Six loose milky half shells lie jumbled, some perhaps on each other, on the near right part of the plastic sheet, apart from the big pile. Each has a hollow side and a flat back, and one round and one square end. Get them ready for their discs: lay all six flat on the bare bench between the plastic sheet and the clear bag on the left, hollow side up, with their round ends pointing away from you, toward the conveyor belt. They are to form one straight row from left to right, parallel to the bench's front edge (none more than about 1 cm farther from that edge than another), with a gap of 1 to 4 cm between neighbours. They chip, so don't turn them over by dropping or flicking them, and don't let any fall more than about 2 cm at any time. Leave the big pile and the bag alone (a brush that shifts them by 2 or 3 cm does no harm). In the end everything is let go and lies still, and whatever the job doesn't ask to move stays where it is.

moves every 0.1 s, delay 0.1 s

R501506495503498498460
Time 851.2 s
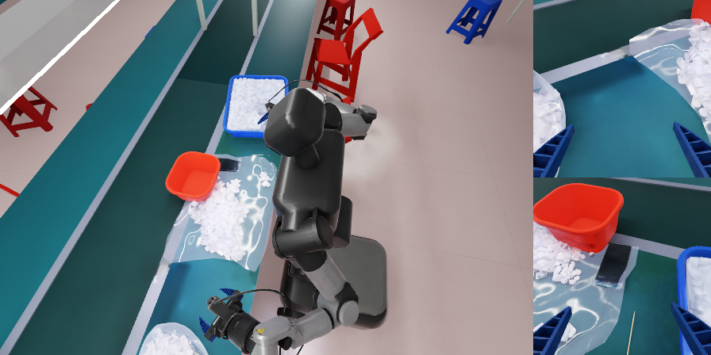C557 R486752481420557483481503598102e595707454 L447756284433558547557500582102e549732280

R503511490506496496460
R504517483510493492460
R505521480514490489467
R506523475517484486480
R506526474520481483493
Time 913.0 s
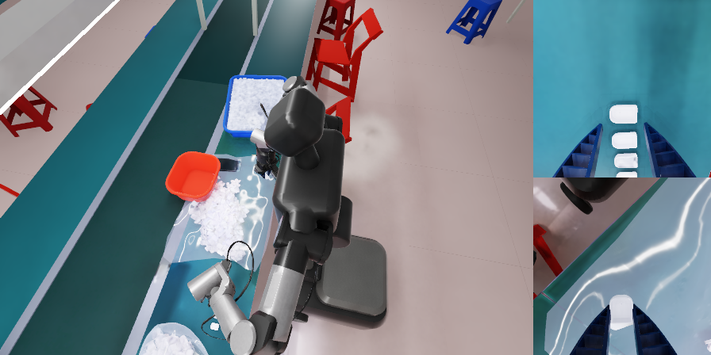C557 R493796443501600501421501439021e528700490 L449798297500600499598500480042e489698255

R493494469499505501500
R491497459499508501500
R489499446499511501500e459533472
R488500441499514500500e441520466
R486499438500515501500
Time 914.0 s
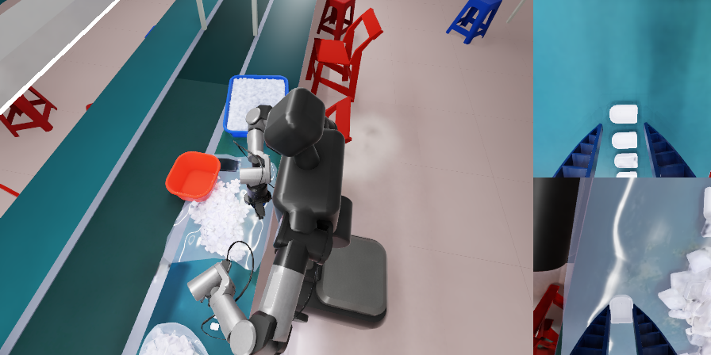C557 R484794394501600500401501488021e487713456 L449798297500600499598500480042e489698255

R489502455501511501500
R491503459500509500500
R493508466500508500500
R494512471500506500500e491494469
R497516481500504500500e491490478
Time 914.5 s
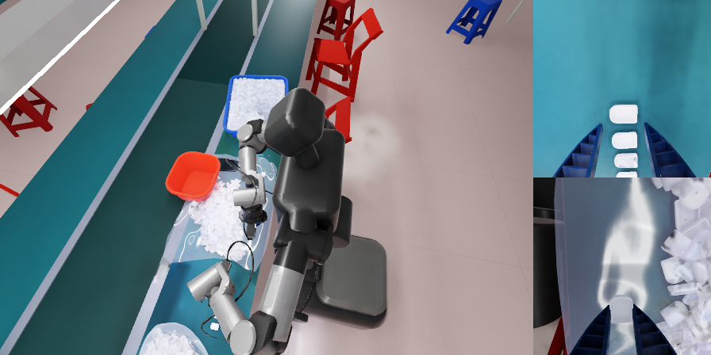C557 R480796373501600500400501508021e480714435 L449798297500600499598500480042e489698255

R495518491
R499516497
R501512499
R502507499e495491496
R502503499e494489496
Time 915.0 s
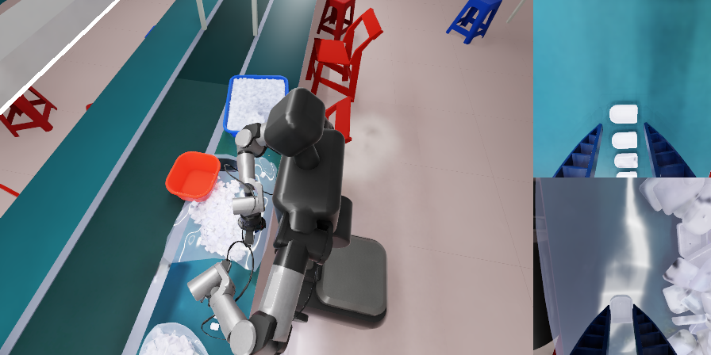C557 R479803369500600501401500511021e478713429 L449798297500600499598500480042e489698255

R497500501
hold
hold
R500500500500501500514 L501500500500500500492
R500500500500501500512 L501500501500500500492
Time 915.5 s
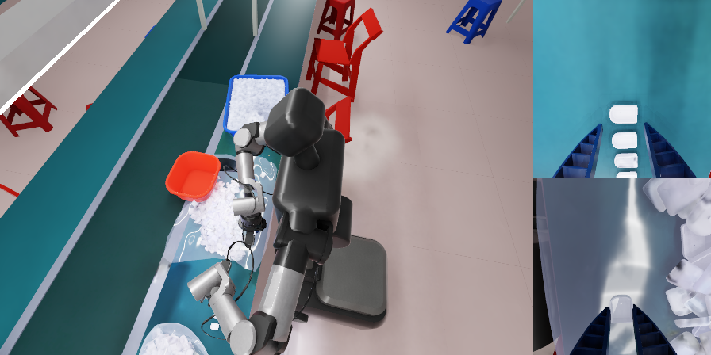C557 R479803369500600501401500511023e477710428 L449798297500600499598500480041e489698255

R500493501500500500507e492484498 L503500507500500500495
R500486502e489476498 L506500513
R498483514500500502500 L511499525
R502484524500502501500 L515498531500500500500
R505489537500504500500 L519497542501499500500
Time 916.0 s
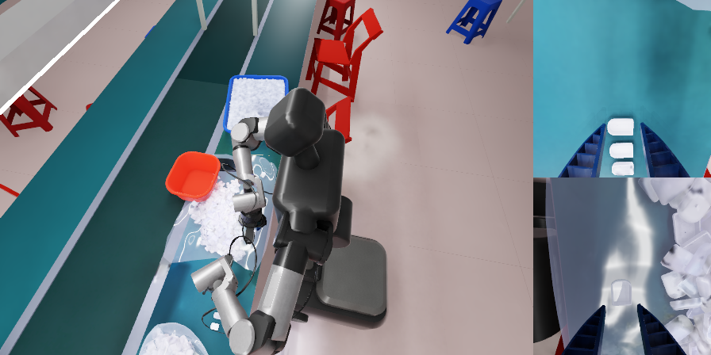C557 R479798372500600500401500512032e474703432 L452797303500600499598500481035e487702257

R506493544500506500500e502480539 L521497549
R509498554500508499500e508481547 L523497554501499500500
R509499561500509500500 L524496555e477527529
R511501566500511500500 L524496557501499500500e469518535
R514501567500512499500 L523495555
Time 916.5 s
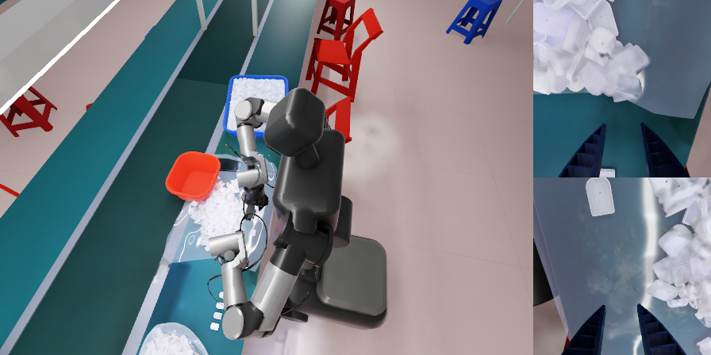C557 R481795398499600500403499525032e480695455 L463795329500600499599500486035e479714269

R514500568500513499500 L523496554500500500500
R514500569500513499500e554490557 L522497553e456493555
R513501565501511499500e557491549 L519500546500501500500
R513501560500511499500 L517502541500500501500
R509500549500508500500 L515505532e485500542
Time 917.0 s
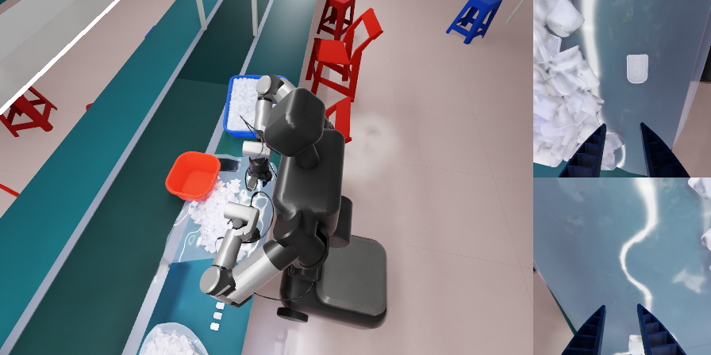C557 R487796433500600500410500543032e502688482 L474794355500600500599500489035e461716292

R508500543501506499500 L511506526
R507501530500504499500 L507507518
R504501522500504500500e520496508 L506506512
R504501510e512501505 L503503505e493491511
R502501504 L501501501e493489506
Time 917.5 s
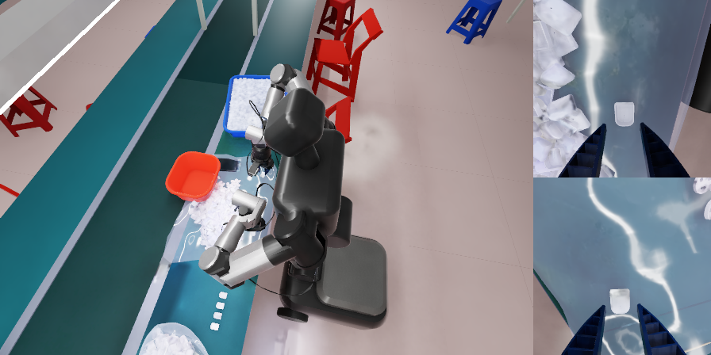C557 R489795449500600500413500550032e515681490 L479797366500600500599500489035e458718306

L498501499
hold
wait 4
R502507500500499500500 L500509499
R503513499501498499500 L500517498500501499500
R504514498 L502517498e497495503
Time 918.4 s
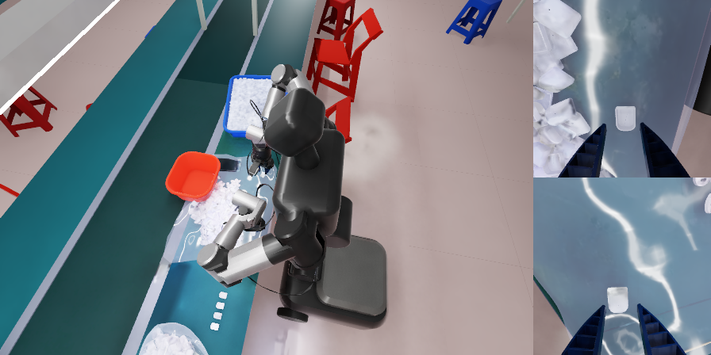C557 R490797450500600500413500550032e516682490 L478799366499600500599501489035e457716308

R502511499 L502513499e494491507
R501506500 L499506499
R501503499
hold
hold
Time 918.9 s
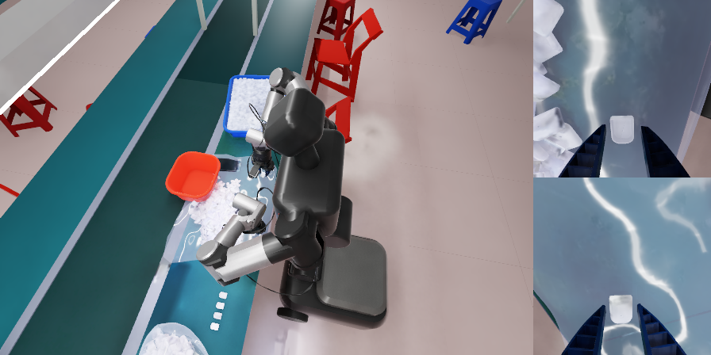C557 R490801450501600501413500549032e514685489 L479804366500600499599500488035e456714309

hold
R501500499500500500484 L500500501500500500481
R500500500500500500484 L500500500500500500481
R501500500500500500491 L500500500500500499490
hold
hold
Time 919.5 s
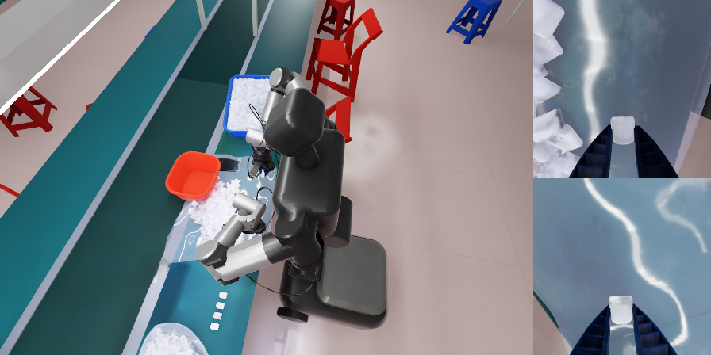C557 R490801449501600501413500550021e514685489 L479804366501600499599499488021e456714309

hold
R500495500500500500506 L500494500500500500506
R500490500 L500489500
R498488501 L499486501
R497488501 L499487501e489477507
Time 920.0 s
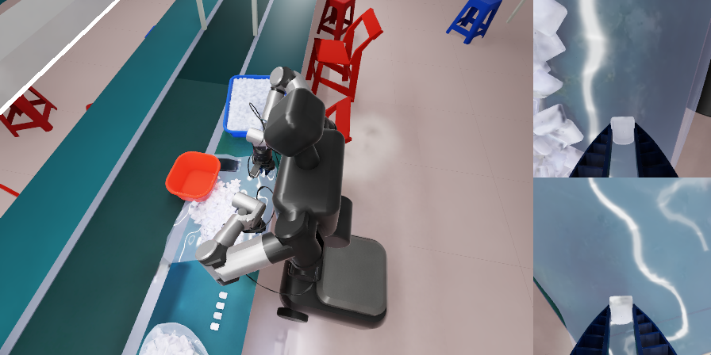C557 R491799449501600500413501550021e515684489 L479801366501600499599499488021e455713309

R497493501 L499493501e490480508
R497497501 L497497499
R498498501
R498498501
R498499501
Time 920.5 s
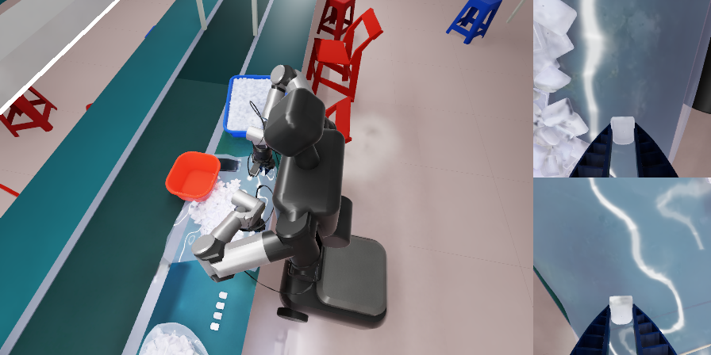C557 R491797449501600500413501550021e516682490 L478799366501600499599499488021e453708311

R498499501
R498499500
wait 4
R497495494497498501500 L498496496500503500500
R495491489494497501500 L496491491500506500500
R490485482491495503500 L490492481501512500500
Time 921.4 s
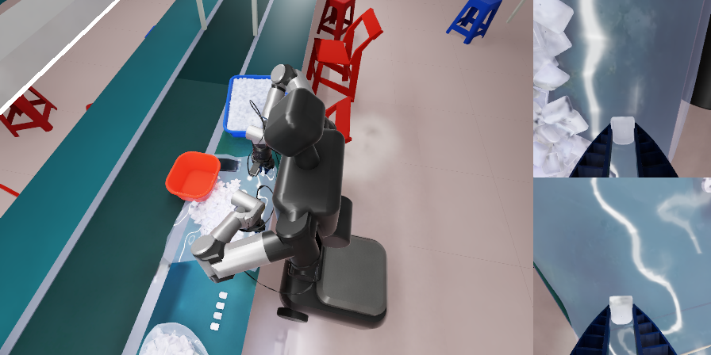C557 R490795448501600498412502548021e516681490 L478797364501600499599499485021e452706309

R487482478488493504500 L486495473501516500500e496472477
R485480473483490506500 L482498465500521501500e498471472
R483479470479488508500 L479498463499527501500
R482480471478488510500 L480499461499530501500
R480482472477488512500 L480499462500532501500e513486460
